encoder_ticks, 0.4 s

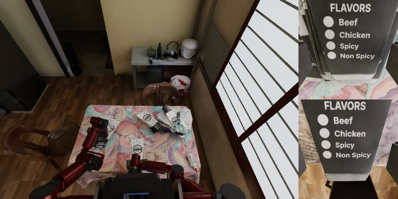R joints 147 -129 3 40 54 -85 -103, 282 30 19, 2 0 -100, 4 -100 0, 78. L joints -135 -106 97 -51 7 99 -18, 523 355 57, -3 2 -100, 5 -100 -2, 73. Camera -53 -28 1258, 64 -3 -76, -2 -100 2
3718,582,2084,2502,2666,1077,879,78,512,842,3153,1470,2127,3179,1845,73

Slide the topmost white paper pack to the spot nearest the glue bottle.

3715,580,2079,2490,2667,1086,873,71,512,842,3153,1470,2127,3179,1845,72
